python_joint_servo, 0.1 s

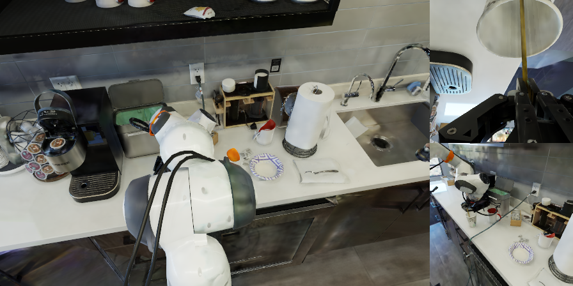R joints -1 4 1 -128 44 114 -128, 485 147 166, -14 64 -76, -98 -21 1, 7. Camera -137 -14 1008, 68 -8 -73, -13 -99 -1
arm.servo_j([-0.016, 0.076, 0.016, -2.228, 0.768, 1.993, -2.242])
arm.gripper.move(0.007)

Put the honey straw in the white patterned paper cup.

arm.servo_j([-0.015, 0.096, 0.017, -2.220, 0.770, 2.021, -2.250])
arm.gripper.move(0.030)
